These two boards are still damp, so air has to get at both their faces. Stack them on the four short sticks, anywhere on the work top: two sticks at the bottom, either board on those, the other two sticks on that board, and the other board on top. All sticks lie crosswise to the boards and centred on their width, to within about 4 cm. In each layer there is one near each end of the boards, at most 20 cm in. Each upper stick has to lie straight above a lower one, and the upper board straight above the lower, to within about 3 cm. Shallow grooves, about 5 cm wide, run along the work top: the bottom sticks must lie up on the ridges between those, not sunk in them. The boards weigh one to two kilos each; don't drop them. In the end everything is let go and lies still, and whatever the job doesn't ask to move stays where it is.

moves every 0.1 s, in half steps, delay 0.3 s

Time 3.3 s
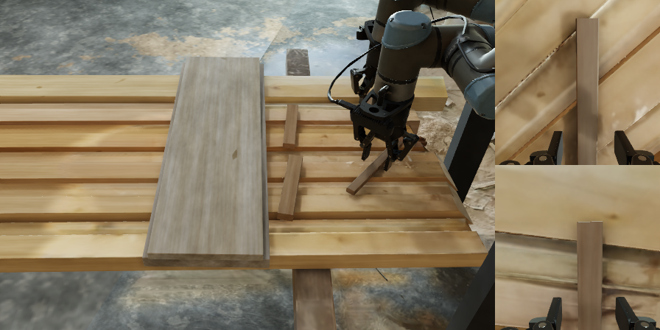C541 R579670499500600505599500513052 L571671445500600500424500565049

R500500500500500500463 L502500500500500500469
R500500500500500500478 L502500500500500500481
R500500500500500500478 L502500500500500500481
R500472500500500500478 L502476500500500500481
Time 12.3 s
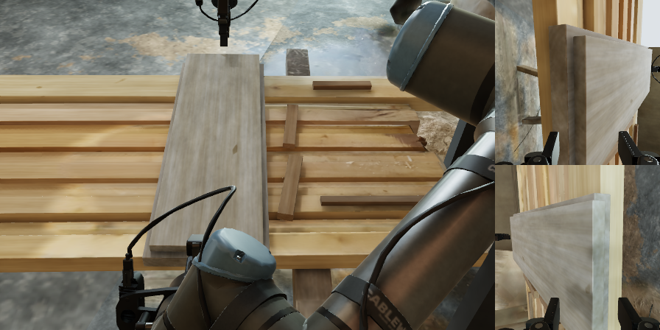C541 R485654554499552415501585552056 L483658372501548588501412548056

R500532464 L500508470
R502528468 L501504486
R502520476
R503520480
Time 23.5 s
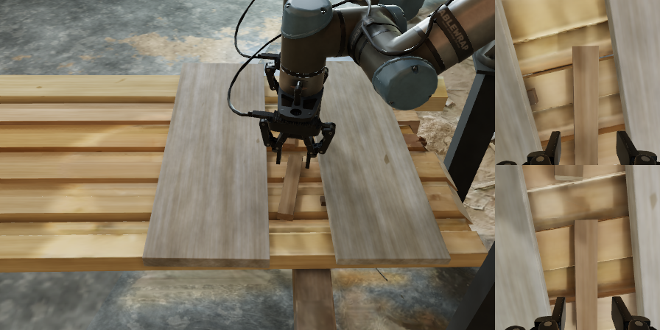C541 R528658481499600503401499514045 L524656428499600501402499520053

hold
R500524500 L498524502
R498550500 L498550502
R500562500 L500566502
R500556500 L502560500502498498500
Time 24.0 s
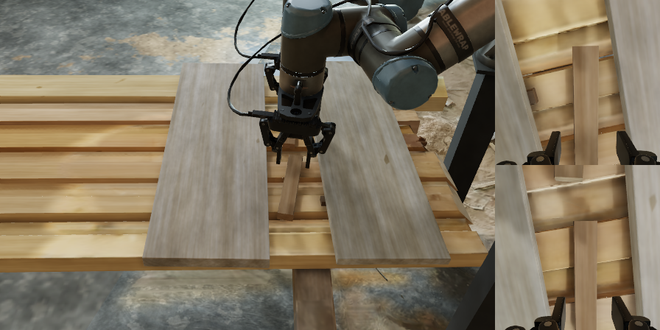C541 R528658481499600502401499514045 L524656428499600501402499520053

R500544500 L502546500
R500538500 L502540500
R500528500 L502528500
R502522500 L502524500
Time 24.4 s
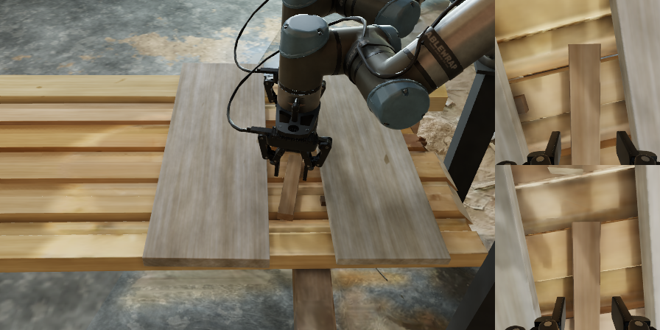C541 R527667481499600502401499514045 L523666429499600502402499520053

R502514500500500498460 L502514500500500500460
R502506500500500498460 L502508500500500500460
R500502500500500498460 L502504500500500500460
R498500500500500500471 L502502500500500498466
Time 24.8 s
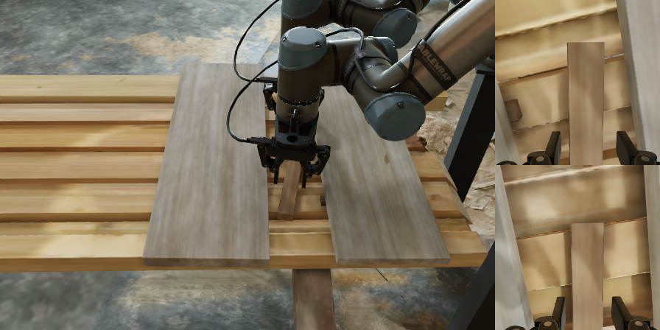C541 R527672481499600502401499514045 L523670429499600502402499520052

R498474500500500500472 L502476500500500498470
R500448500500500500472 L502450500500500498470
R500428498500500500472 L498430500500500502470
R498428498 L498432500
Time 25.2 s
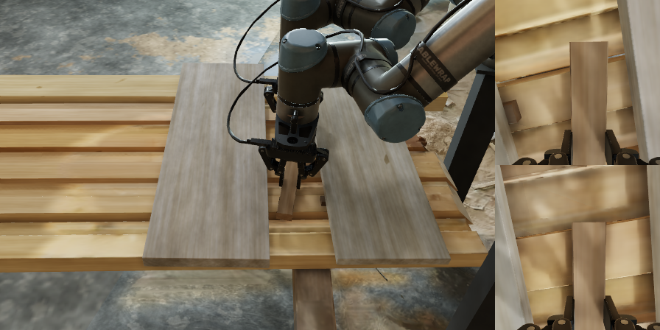C541 R527672481500600502401500514028 L523671429500600502402499520031

R498454498 L498458500
R498478498 L498480500
hold
hold
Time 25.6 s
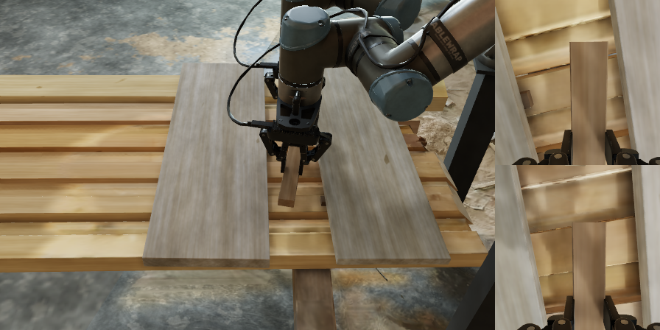C541 R528662481500600502401500514028 L524660429500600502402499520031

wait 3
R515494515500516500490 L516498495500516500490
R528492532500530500490 L533498492500530500490
R552490557500554502490 L559496486500552500490
R561490572500566502490 L571494483500564500490
R571488583500578502490 L582492479500574502490
